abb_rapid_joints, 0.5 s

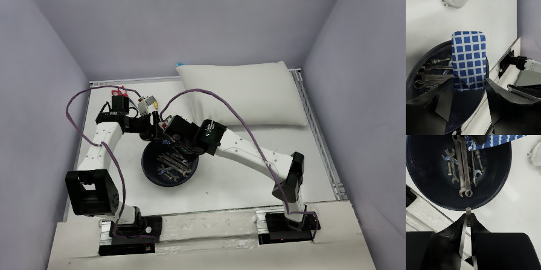R joints 62 114 119 -67 7 13, 212 92 209, 31 36 -88, 74 -67 -1, 8. L joints 1 90 72 -51 50 -1, 310 182 178, 25 -77 -59, -25 -64 73, 51. Camera -111 41 969, 47 -1 -88, -3 -100 -1
T_ROB_R: MoveAbsJ [62.3,113.7,119.2,-67.4,6.5,13.2], vmax, fine, tool0;
T_ROB_R: g_MoveTo 7.8;
T_ROB_L: MoveAbsJ [0.7,89.6,72.2,-50.6,50.5,-1.1], vmax, fine, tool0;
T_ROB_L: g_MoveTo 51.1;

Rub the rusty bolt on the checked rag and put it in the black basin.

T_ROB_R: MoveAbsJ [65.9,129.0,134.6,-69.9,6.6,12.7], vmax, fine, tool0;
T_ROB_R: g_MoveTo 0.5;
T_ROB_L: MoveAbsJ [8.3,92.0,78.6,-57.5,43.1,12.0], vmax, fine, tool0;
T_ROB_L: g_MoveTo 11.6;
